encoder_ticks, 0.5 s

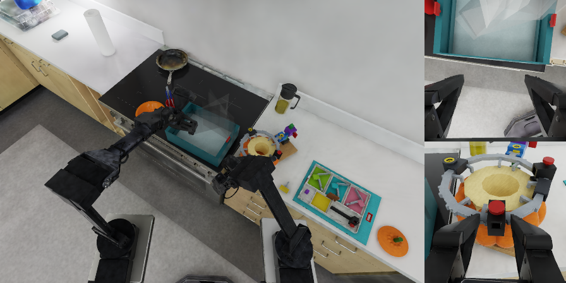R joints 50 42 32 93 -74 -17, 366 -172 147, 75 -60 -29, -62 -78 2, 38. L joints -25 6 14 1 40 -1, 431 109 304, 43 -19 -88, -39 -92 1, 78. Camera -99 -23 1082, 51 2 -86, 5 -100 1
2612,2521,2412,3101,1201,1856,38,1761,2117,2206,2060,2502,2037,78

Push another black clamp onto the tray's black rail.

2609,2521,2411,3100,1202,1859,0,1761,2117,2206,2060,2502,2037,78
